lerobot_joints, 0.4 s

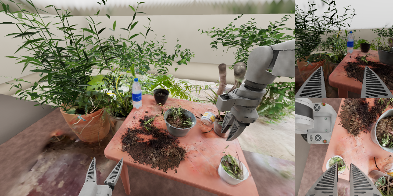R joints 91 -77 -145 -127 14 -44 77, 409 -331 258, 0 0 -100, 100 0 0, 35. L joints 112 1 3 -121 2 -23 3, 358 209 136, 99 0 -14, 0 -100 0, 119. Base. Camera 50 24 685, 84 0 -54, 0 -100 0
{"right_j1.pos": 91.4, "right_j2.pos": -77.4, "right_j3.pos": -144.6, "right_j4.pos": -127.4, "right_j5.pos": 14.3, "right_j6.pos": -43.9, "right_j7.pos": 77.2, "right_grip.pos": 29, "left_j1.pos": 112.3, "left_j2.pos": 0.6, "left_j3.pos": 3.3, "left_j4.pos": -120.6, "left_j5.pos": 2.5, "left_j6.pos": -23.4, "left_j7.pos": 3.3, "left_grip.pos": 99, "forward.pos": 0.0, "left.pos": 0.0, "turn_left.pos": 0.0}

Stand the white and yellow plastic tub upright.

{"right_j1.pos": 91.4, "right_j2.pos": -77.4, "right_j3.pos": -144.6, "right_j4.pos": -127.4, "right_j5.pos": 14.3, "right_j6.pos": -43.9, "right_j7.pos": 77.2, "right_grip.pos": 29, "left_j1.pos": 112.3, "left_j2.pos": 0.6, "left_j3.pos": 3.3, "left_j4.pos": -120.6, "left_j5.pos": 2.5, "left_j6.pos": -23.4, "left_j7.pos": 3.3, "left_grip.pos": 99, "forward.pos": 18.2, "left.pos": -8.2, "turn_left.pos": 1.5}
